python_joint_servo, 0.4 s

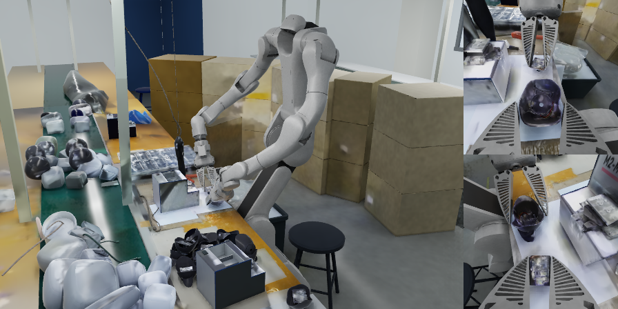R joints -88 -50 -26 -81 1 -6 59, 323 -224 37, 2 54 -84, 96 -25 -14, 38. L joints 67 22 58 -60 0 -6 -46, 320 -95 26, -8 -74 -67, -100 5 6, 87. Camera 873 1625 916, -32 -88 -34, -94 34 0
right.servo_j([-1.541, -0.865, -0.454, -1.409, 0.015, -0.112, 1.022])
right.gripper.move(0.038)
left.servo_j([1.166, 0.392, 1.005, -1.039, -0.009, -0.099, -0.810])
left.gripper.move(0.087)

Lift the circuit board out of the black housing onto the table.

right.servo_j([-1.518, -0.870, -0.495, -1.385, 0.028, -0.091, 1.002])
right.gripper.move(0.034)
left.servo_j([1.166, 0.390, 1.006, -1.039, -0.008, -0.103, -0.809])
left.gripper.move(0.086)
